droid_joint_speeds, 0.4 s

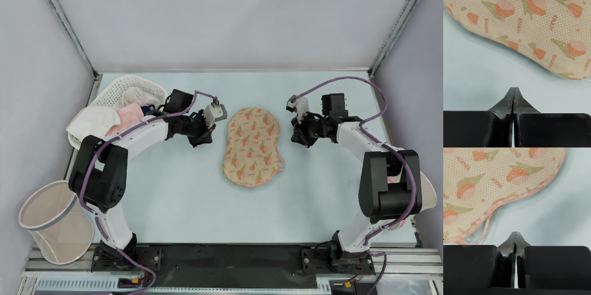R joints 3 96 61 -21 -33 -38, 380 -208 87, 43 58 -70, 79 -62 -3, 0. L joints -24 104 70 -20 31 35, 370 71 95, 26 -67 -69, -93 -37 0, 0. Camera -174 1 963, 51 3 -86, 2 -100 -2

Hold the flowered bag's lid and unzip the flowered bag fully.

[0.02, 0.12, 0.14, -0.14, 0.00, -0.15, 1.00, -0.04, 0.18, 0.22, -0.18, 0.01, 0.17, 1.00]
